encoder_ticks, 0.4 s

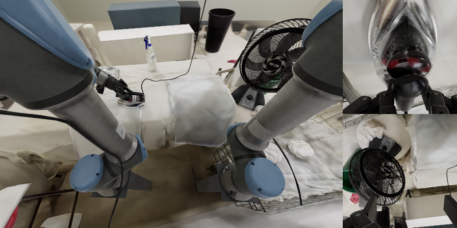R joints 1 -93 28 -23 -62 88, 261 -538 721, 47 3 -88, -3 100 2, 87. L joints -56 -95 -123 -64 58 -59, 484 301 117, 15 -54 -82, 99 13 10, 36. Camera -49 3 660, 57 3 -82, 3 -100 -1
2059,990,2362,1783,1344,3053,87,1413,966,652,1315,2707,1381,36

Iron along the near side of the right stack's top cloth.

2059,990,2362,1783,1344,3053,88,1419,973,654,1323,2736,1375,0
